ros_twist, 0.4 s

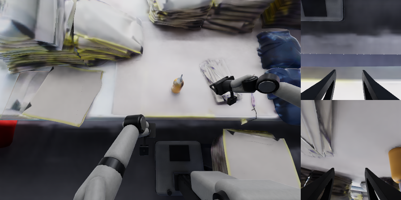R 489 -77 132, 49 17 -85, -48 87 -10, 47. L 221 322 90, -2 0 -100, 0 100 0, 40. Camera 162 297 754, 35 0 -94, 1 -100 0

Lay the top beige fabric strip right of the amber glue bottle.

right_twist: {linear: {x: 0.103, y: -0.229, z: -0.067}, angular: {x: -0.15, y: 0.16, z: 0.18}}
right_gripper: {position: 0.048}
left_twist: {linear: {x: 0.000, y: 0.000, z: 0.000}, angular: {x: 0.00, y: 0.00, z: 0.00}}
left_gripper: {position: 0.040}
